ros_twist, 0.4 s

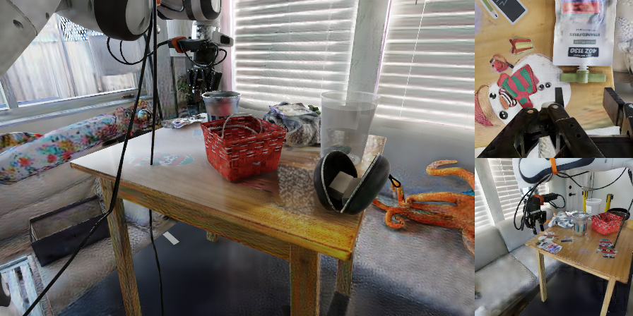R 639 324 67, -17 -1 -98, -14 99 1, 46. Camera 106 -439 248, 61 69 -39, 74 -67 -2

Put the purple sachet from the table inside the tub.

twist: {linear: {x: 0.000, y: 0.000, z: 0.000}, angular: {x: 0.00, y: 0.00, z: 0.01}}
gripper: {position: 0.046}
